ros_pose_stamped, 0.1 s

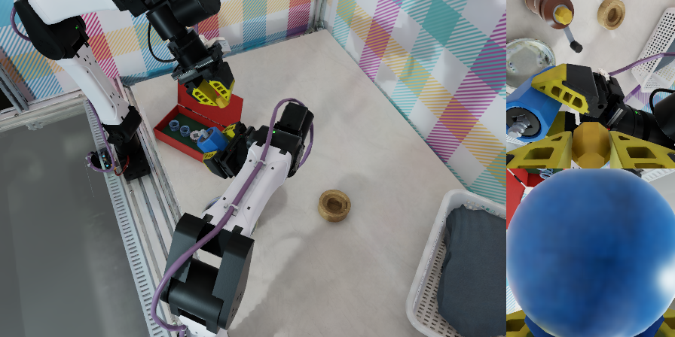R 178 54 228, -46 77 -44, -83 -55 -10, 50. L 209 89 326, 33 -49 -81, 74 -40 54, 22. Camera 46 -413 865, 23 50 -83, 91 -42 0
right_pose: {position: {x: 0.1777, y: 0.0540, z: 0.2283}, orientation: {x: -0.761, y: 0.376, z: 0.444, w: 0.287}}
right_gripper: {position: 0.0501}
left_pose: {position: {x: 0.2088, y: 0.0886, z: 0.3263}, orientation: {x: 0.835, y: 0.453, z: 0.027, w: 0.311}}
left_gripper: {position: 0.0219}

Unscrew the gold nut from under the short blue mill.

right_pose: {position: {x: 0.1792, y: 0.0429, z: 0.2243}, orientation: {x: -0.792, y: 0.373, z: 0.326, w: 0.358}}
right_gripper: {position: 0.0384}
left_pose: {position: {x: 0.2311, y: 0.0944, z: 0.3245}, orientation: {x: 0.900, y: 0.359, z: 0.062, w: 0.240}}
left_gripper: {position: 0.0159}
